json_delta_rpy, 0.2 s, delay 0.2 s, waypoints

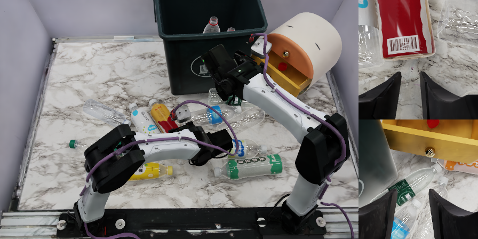R 400 -183 220, 69 -57 -45, -63 -78 1, 46. L 253 27 54, 69 32 -65, 40 -91 -1, 28. Camera -168 36 974, 48 0 -87, -1 -100 0

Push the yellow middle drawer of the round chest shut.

{"right": {"position": {"x": 25.5, "y": -50.2, "z": -74.6}, "rotation": {"roll": -6.7, "pitch": -8.3, "yaw": -10.7}}, "left": {"position": {"x": -10.9, "y": 39.0, "z": 109.3}, "rotation": {"roll": -3.4, "pitch": 3.6, "yaw": -7.7}, "grip": 0.76}}
